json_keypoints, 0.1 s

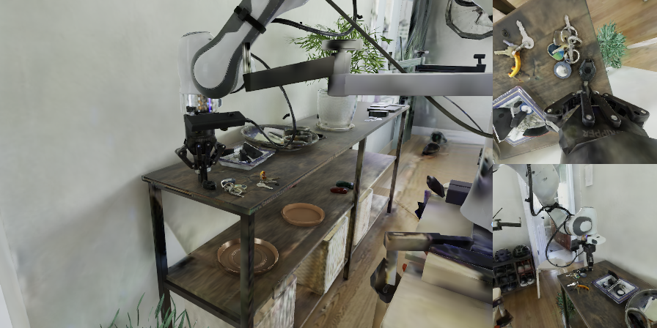R 624 168 14, -1 -1 -100, 43 90 -1, 8. Camera 68 758 322, 55 -77 -32, -82 -58 0
{"arm": {"points": [624.9, 168.8, 134.0, 617.8, 155.7, 14.1, 629.6, 180.6, 13.9]}}

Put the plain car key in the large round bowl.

{"arm": {"points": [623.6, 169.6, 163.3, 618.4, 160.7, 43.3, 627.1, 178.9, 43.3]}}
